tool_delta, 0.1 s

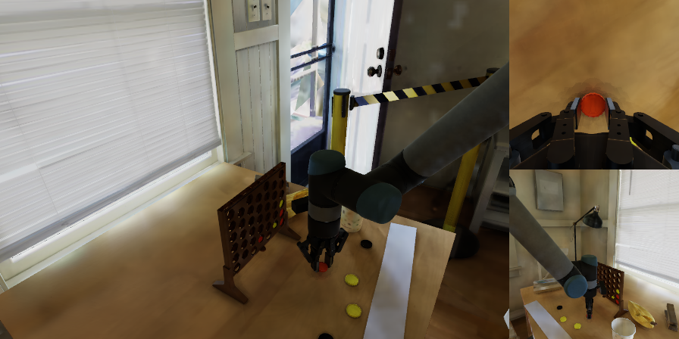R 136 600 600, 1 100 0, 93 0 37, 28. Camera 633, -3 47 88, 100 6 0

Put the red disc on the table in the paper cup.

R532529470500500500472
